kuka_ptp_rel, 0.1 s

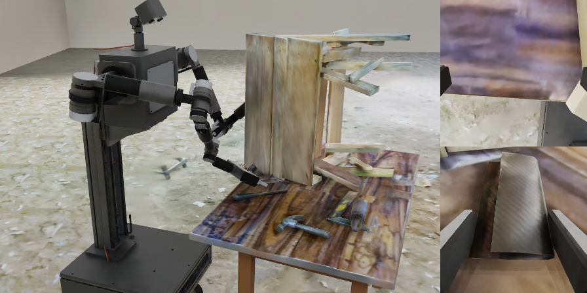R joints -13 111 -42 -76 5 46 115, 484 135 20, 60 61 -52, 72 -69 1, 42. L joints -112 -87 102 -111 -9 130 -16, 481 420 104, 4 -1 -100, 0 -100 1, 82. Camera 950 -1679 866, -32 88 -34, 94 34 0

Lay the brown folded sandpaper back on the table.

R: PTP_REL {A1 -1.25, A2 -1.14, A3 1.58, A4 0.38, A5 -0.34, A6 -0.38, A7 -2.12}
R: GRIP(38.3)
